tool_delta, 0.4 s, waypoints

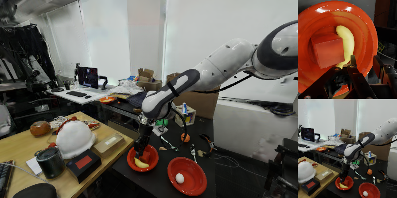R -45 478 412, -22 90 -37, -43 -43 -79, 34. Camera 563, 0 36 93, 100 -1 0

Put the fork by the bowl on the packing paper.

R561365414537495538501
